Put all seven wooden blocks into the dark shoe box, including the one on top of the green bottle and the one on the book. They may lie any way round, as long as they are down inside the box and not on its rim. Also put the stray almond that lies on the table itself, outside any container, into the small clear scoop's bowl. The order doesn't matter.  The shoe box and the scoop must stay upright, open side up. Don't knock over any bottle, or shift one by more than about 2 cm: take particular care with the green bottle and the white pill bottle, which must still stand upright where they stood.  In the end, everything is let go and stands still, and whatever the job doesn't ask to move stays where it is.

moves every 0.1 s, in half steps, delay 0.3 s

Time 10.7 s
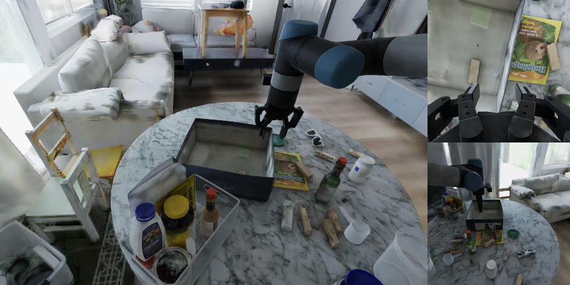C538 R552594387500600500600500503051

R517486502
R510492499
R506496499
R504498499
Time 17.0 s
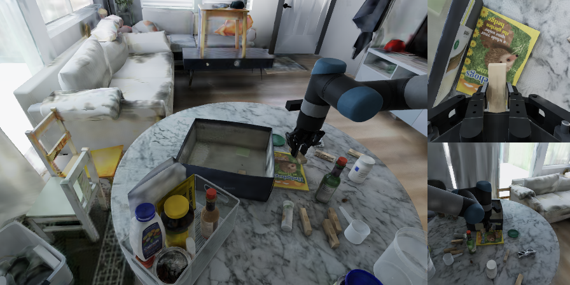C538 R576615392500600499597500523023

R418396486502520501490
R429410487502516501490
R446428491502512501490
R459442492502510501490
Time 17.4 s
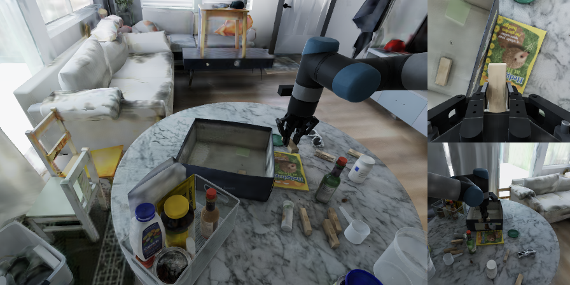C538 R565602390500600499599500514023

R472456495502506501490
R483468496
R489474499
R494480500
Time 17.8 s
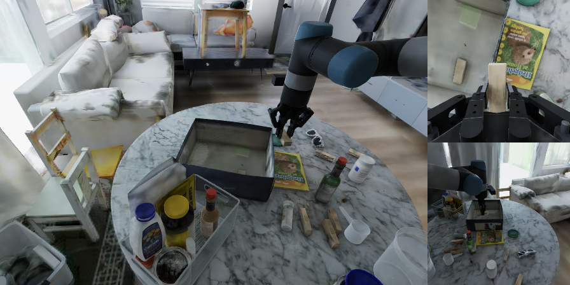C538 R559596389500600499600500509023

R496482499
R496482499
R496484499
R496488499
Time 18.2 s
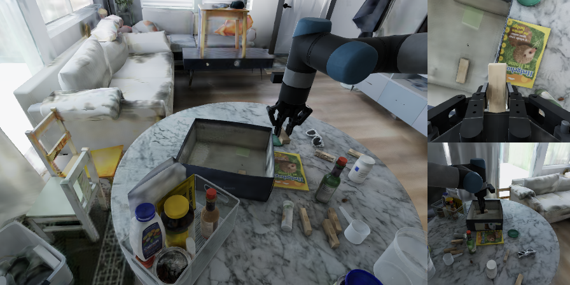C538 R558594389500600500600500509023

R498492500
hold
hold
hold
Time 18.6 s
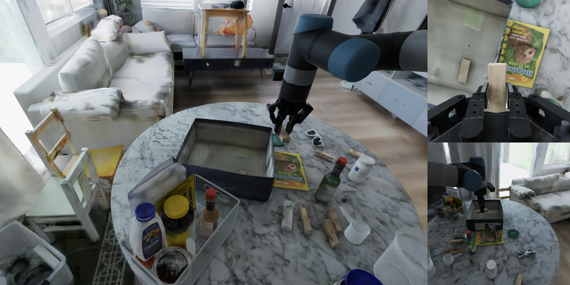C538 R558592389500600501600500508023

R500504500
R500504500
R500504500
R500504500
R500504500
R500504500
R500504500
R500504500
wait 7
R490512501500502498490
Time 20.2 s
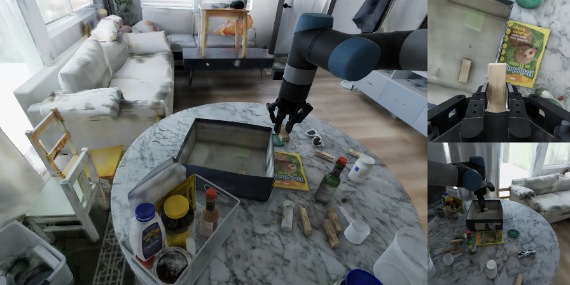C538 R558593389500600500600500508023

R460542504500508498490
R416586503500516500490
R372634500500526500490
R332678489500534500490
R359648489500528500490
R347666475500530500490
R348670465500530500490
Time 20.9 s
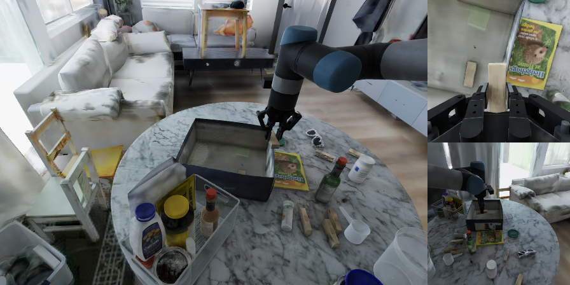C538 R547604389500600500600500501023

R355670457500530500490
R378644459502526500490
R413600468502518500490
R447560480502512500490
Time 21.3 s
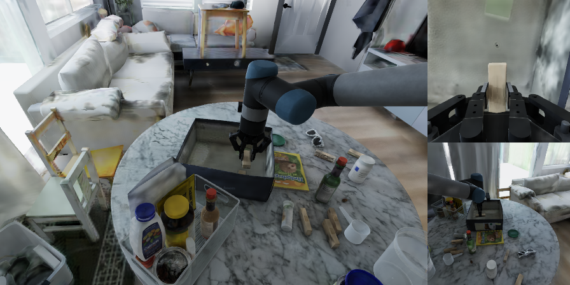C538 R529625385500600499599500489023

R473530490502506500490
R487512497
R494504501
R497500503
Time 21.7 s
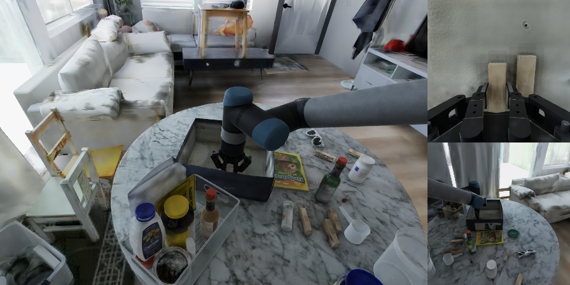C538 R519637381500600499598499481023

R499498504
R499496504
R501496504
R500498502
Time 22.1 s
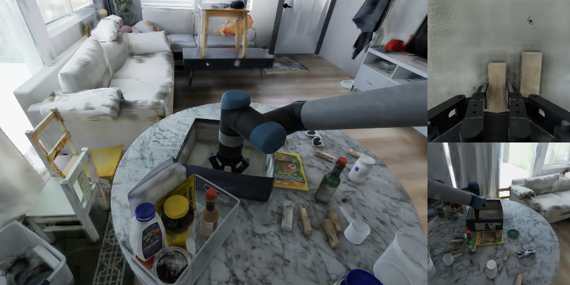C538 R518638381501600500598499481023

hold
hold
hold
R501500498498500500515
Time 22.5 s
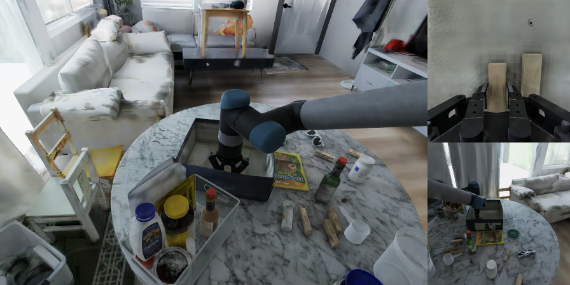C538 R518637382501600500598500481023

R501498498498500500515
R501480498498500500515
R503462497499500502515
R513430493500500502512
R519402487
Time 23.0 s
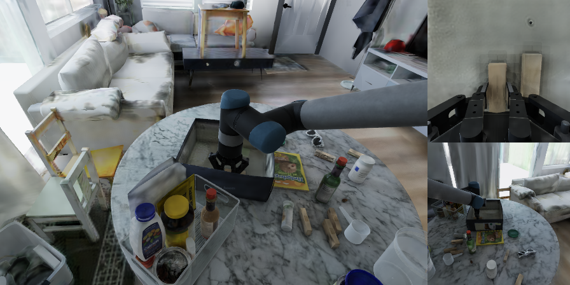C538 R518637381501600500598499481026

R537376474500496502500
R552360462
R568354452500494502491
R580352442500492502491
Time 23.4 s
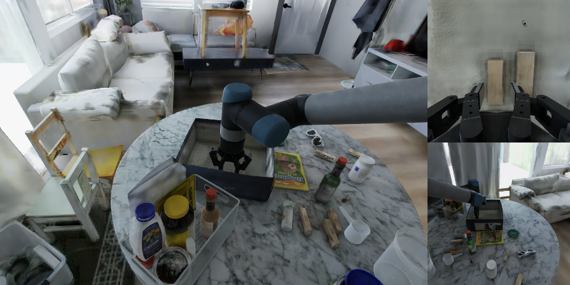C538 R520630380501600500598499481038

R591356435500492502491
R571390447500494500490
R576394443500494500500
R578398441500494500500
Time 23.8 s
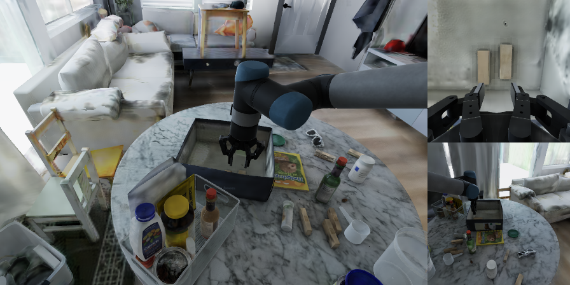C538 R528613375500600500599500484031

R587394436500494500500
R589396436500494500500
R587402438500494502500
R577418445
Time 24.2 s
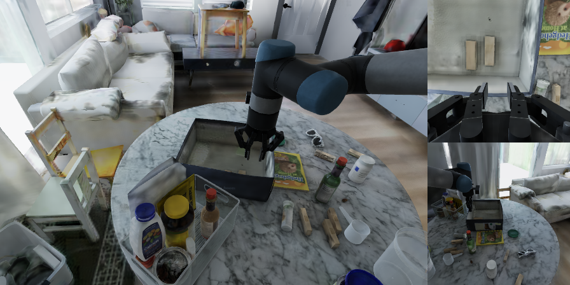C538 R537600368500600500599499486028

R566432452
R550448462500496500500
R538460472
R524474481
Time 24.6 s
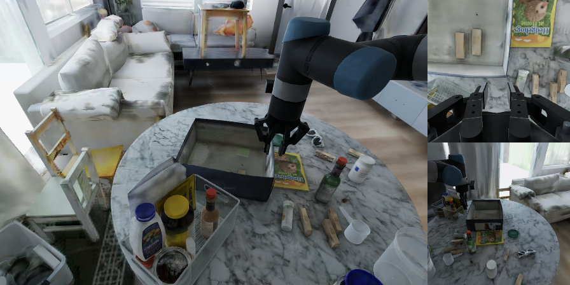C538 R547589361500600500599500489028

R515484488
R508490492
R505494495
R503496497
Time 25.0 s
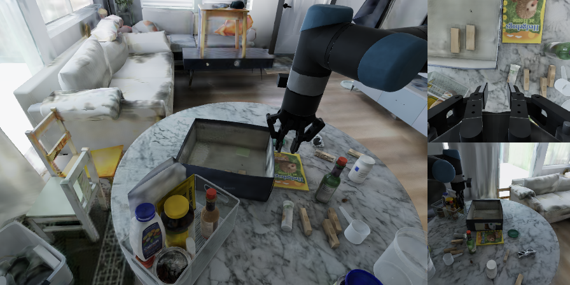C538 R551585358500600499599500490028

R503496497
R504498499
hold
hold
hold
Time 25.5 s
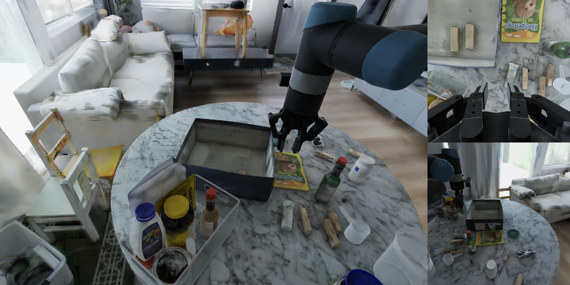C538 R552584358500600499599500490028

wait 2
R504514499
R517550496500498502500
R540600488500496502500
R565652473500494502500
R587692453500492500500
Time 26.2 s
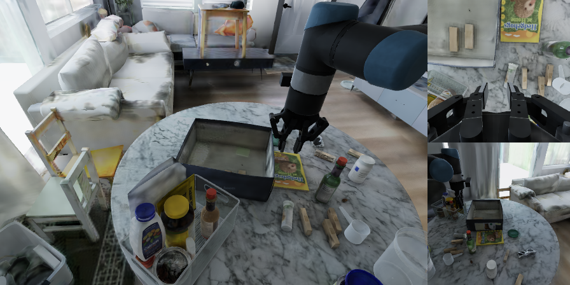C538 R552585358500600500599500490028

R604712430500490500500
R608708414500490500500
R602684408500492500500
R582640419500494500500
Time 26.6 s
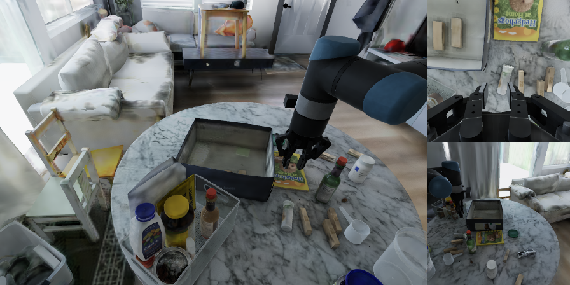C538 R561604354500600500600500493028

R555592442
R532554465
R516526481
R508512492
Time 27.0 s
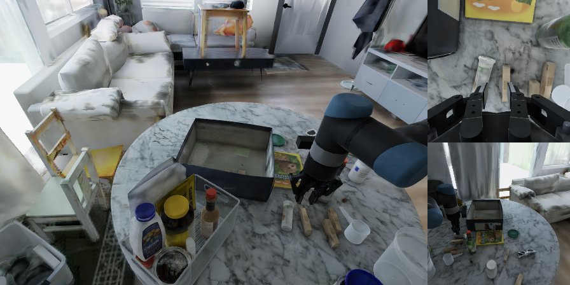C538 R572625344500600500600500496028

R503506497
hold
hold
hold
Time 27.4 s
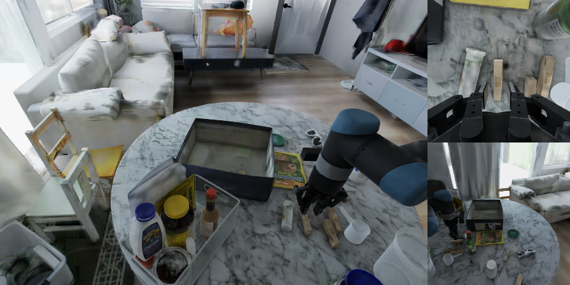C538 R574628342500600500600500496028

hold
R500512498
R499524496
R500534494
R500544492500502500500
R499548490
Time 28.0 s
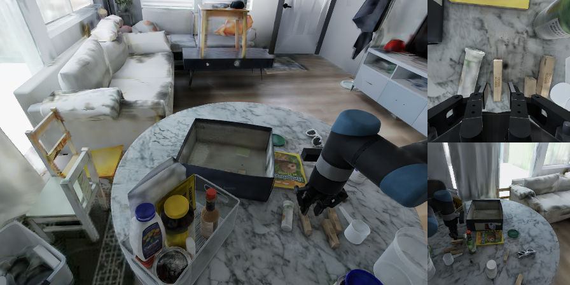C538 R574628342500600500600500496028

R499550488
R499546490500504500500
R498540490
R499532494
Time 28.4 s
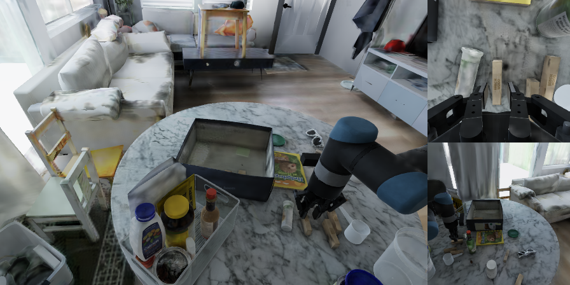C538 R575633341500600500600500496028

R499524494
R499516496
R499510496
R499508496
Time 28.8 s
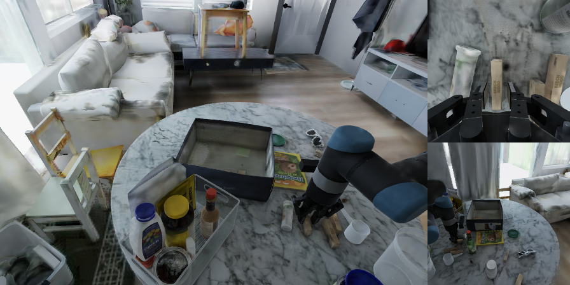C538 R575637341500600501600500495028

R499506496498500500472
R499504496498500500472
R498504499498500500472
hold
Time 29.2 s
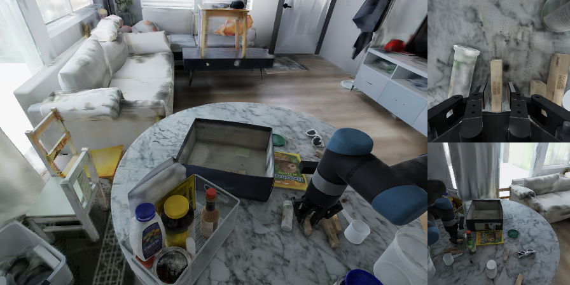C538 R575638340500600501600500494028

R496480501500500500484
R495456503500500500485
R486418518500500500485
R478386535500502500485
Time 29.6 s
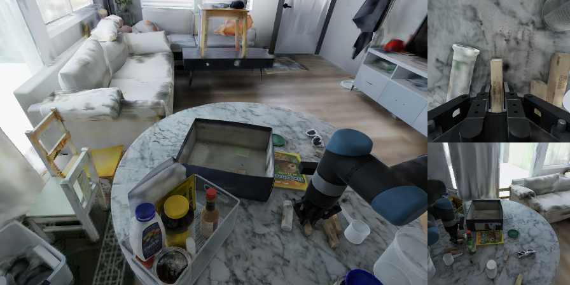C538 R575639340500600500600500494015

R463362559
R451348576500504502490
R457376567
R450378579502506501490
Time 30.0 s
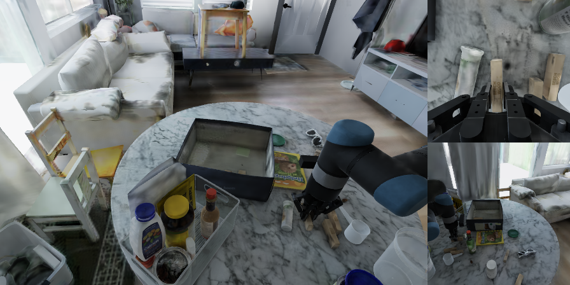C538 R573630342501600499600499494015

R442378589502506501490
R432372604502506501490
R443400585
R439398592500506500490
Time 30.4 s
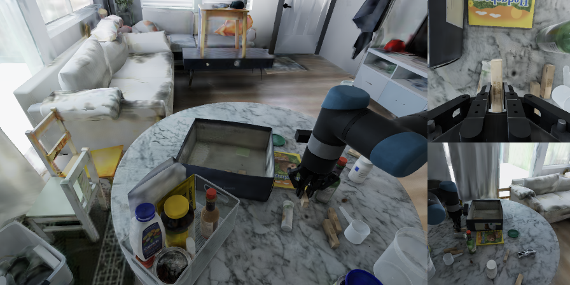C538 R567615351500600500600500492015

R439406592
R436406597500506500490
R440416590
R447426582
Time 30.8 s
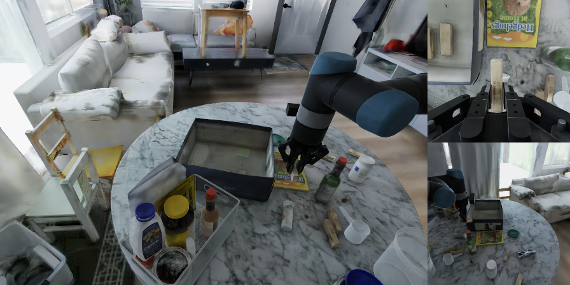C538 R560603363500600500599500490015

R459442564
R469456549
R481470532
R488480519
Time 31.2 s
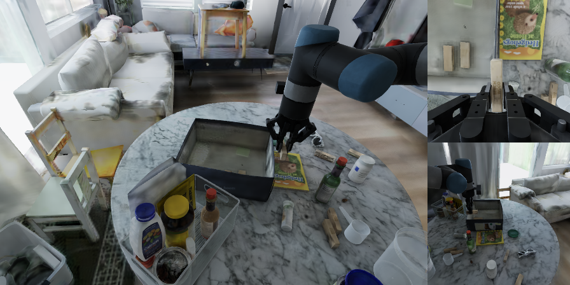C538 R553594373500600500599500488015

R494488510
R497492505
R499494502
R499494502
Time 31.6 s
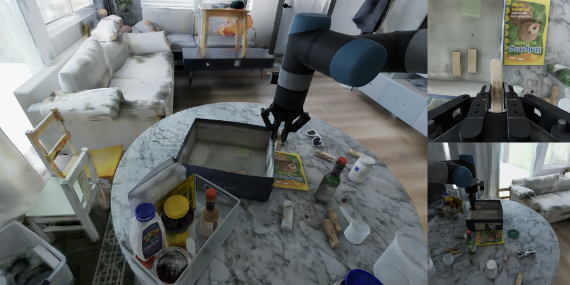C538 R551591377500600500599500488015

R498494500
R498496500
hold
hold
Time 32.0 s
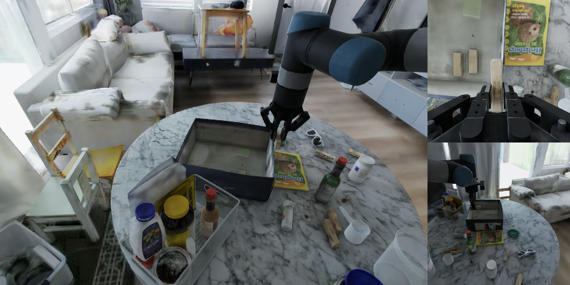C538 R551590377500600500599500488015

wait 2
R493518514500502500490
R473564548500504500490
R447632592500508500490
R421704628500510500490
R431680611500508500490
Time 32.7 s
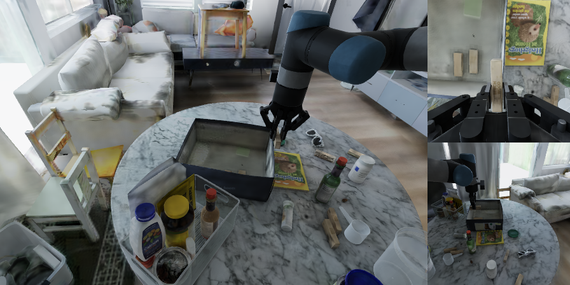C538 R550591378500600500599500487015

R426716614500508500490
R433722602500508500490
R443700585500508500490
R460650560
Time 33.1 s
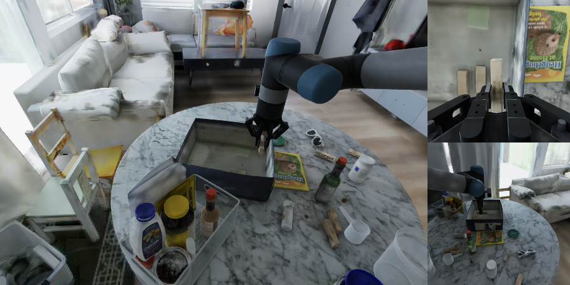C538 R542611391500600500599500484015

R474596536
R486552518
R492526510
R497510505
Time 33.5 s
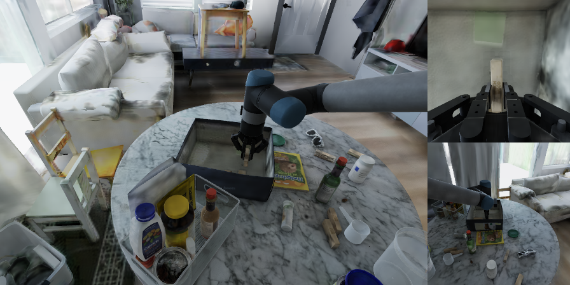C538 R536633400501600499598499481015

hold
R501494498
R503490497
R503490497
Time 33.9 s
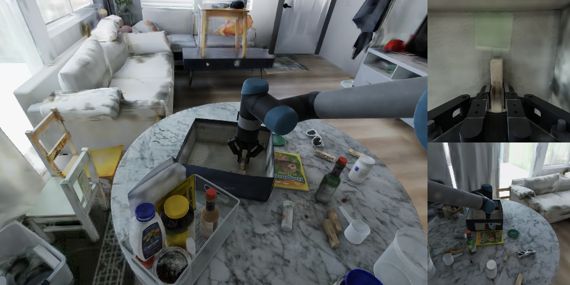C538 R535638402500600499598499480015

R503490497
R503492497
R501494498
R501496498
hold
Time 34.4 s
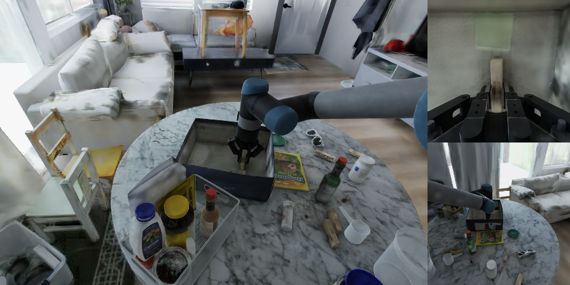C538 R535637402500600500598500480015

hold
hold
hold
hold
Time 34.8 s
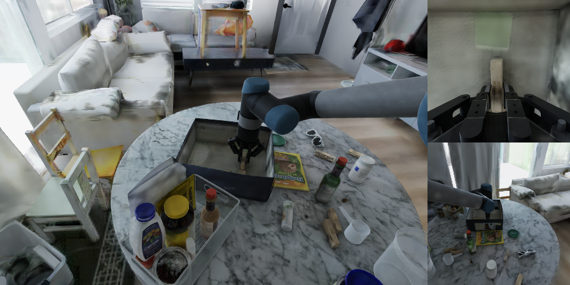C538 R535636401500600500598499481015

R500500502500500500515
R500500502500500500515
R500484502500500500515
R502466501500500500515
R507436502500496502511
R511408503500494502500
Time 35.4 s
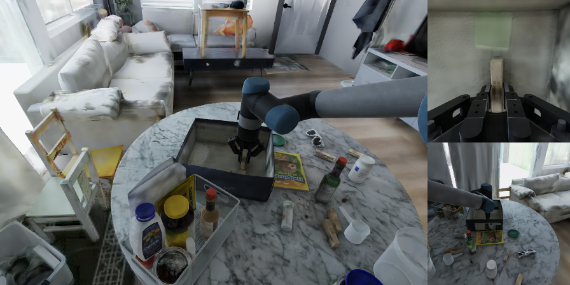C538 R535636401500600499598499480019

R526382506502484501500
R539362509502476501500
R554356511502470500522
R565354512500468500522
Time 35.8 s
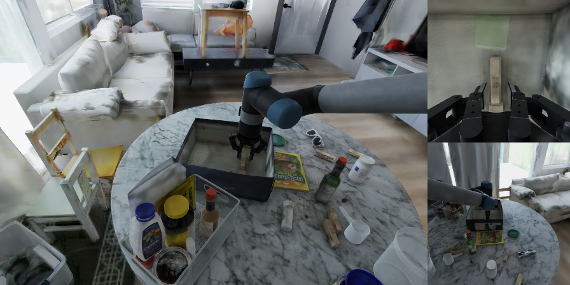C538 R536629401500600499598500482029

R571368513500468500522
R573382512500470500522
R567404512500474500510
R558420510500478500500
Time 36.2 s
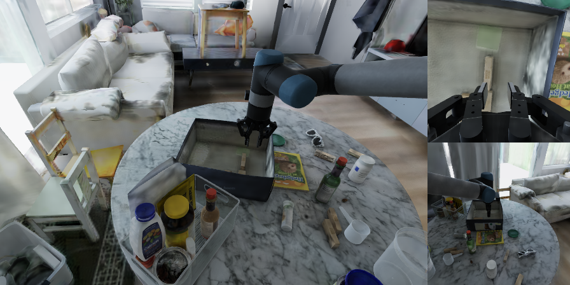C538 R543613403500600499600500494042

R545440507502484501500
R533454506502488501500
R522470505502492501500
R513482503
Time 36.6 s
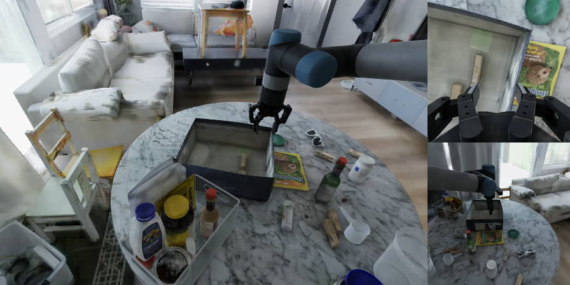C538 R551602404500600499600500505052

R506490500
R502494500
hold
hold
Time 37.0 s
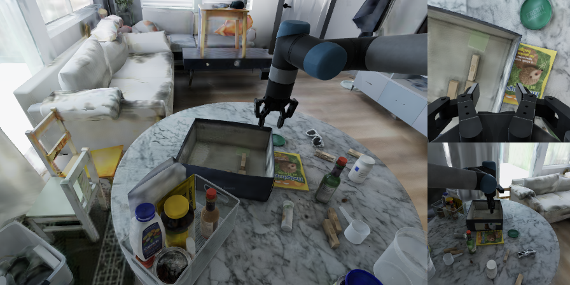C538 R553598404500600500600500508052

hold
hold
hold
hold
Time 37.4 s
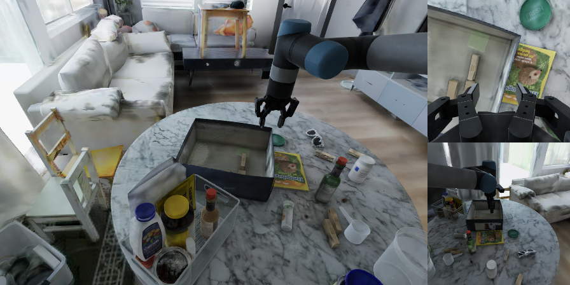C538 R553598404500600500600500508052

R505504503
R519508512500496500500
R543518522500492500500
R572528537500486500500
R604538550500480500500
R633550561500474500500
R662560568500468498500
R687570570500464498500
